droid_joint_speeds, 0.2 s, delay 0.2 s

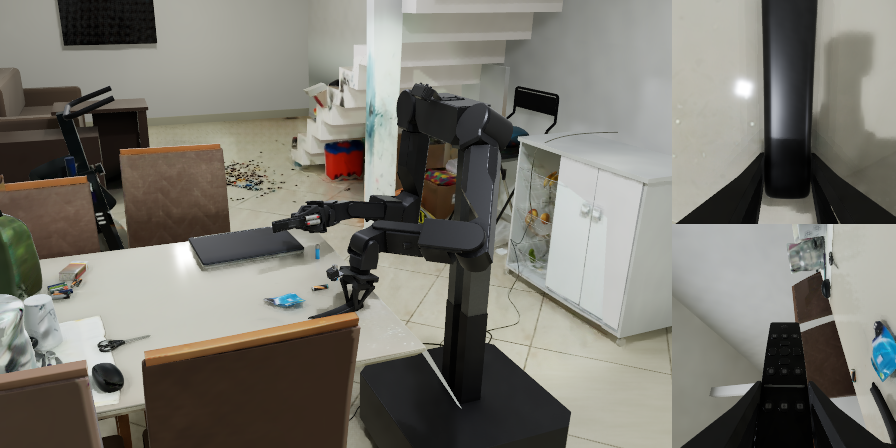R joints -6 -1 13 -96 -103 -11 17, 483 -29 170, 84 53 9, -4 22 -97, 35. L joints 32 -37 -57 97 54 63 -69, 414 250 19, 21 6 -98, 26 -97 0, 34. Camera 994 1682 813, -33 -88 -34, -94 35 0

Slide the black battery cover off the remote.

[0.00, 0.00, 0.00, 0.00, 0.00, 0.00, 0.00, 1.00, 0.01, 0.02, -0.02, -0.01, -0.03, 0.05, 0.01, 0.49]
